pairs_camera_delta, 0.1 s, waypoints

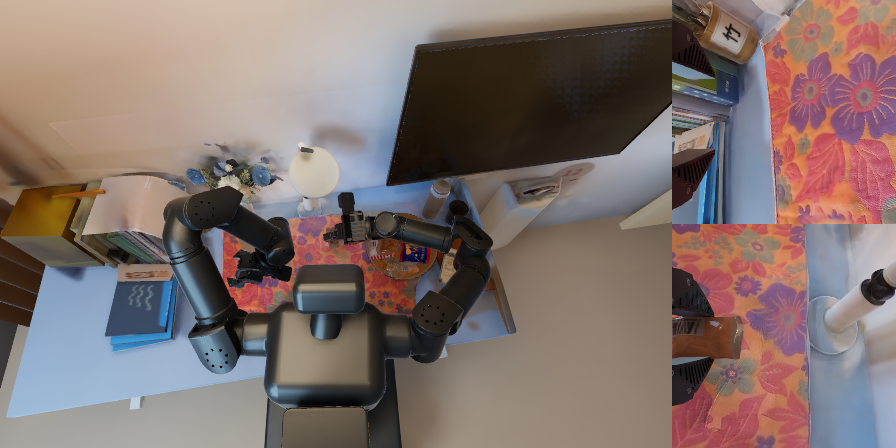R -12 53 1313, -36 19 92, 93 -6 37, 37. L -346 151 1175, -62 6 78, -22 94 -25, 67. Camera 1282, -1 -47 -88

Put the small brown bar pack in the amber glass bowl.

R: position x=+163 y=-48 z=-23 rotation rx=+10.9 ry=+5.0 rz=-23.0 grip=-3 | L: position x=-1 y=+0 z=+0 rotation rx=-0.2 ry=-0.1 rz=+0.0 grip=+2
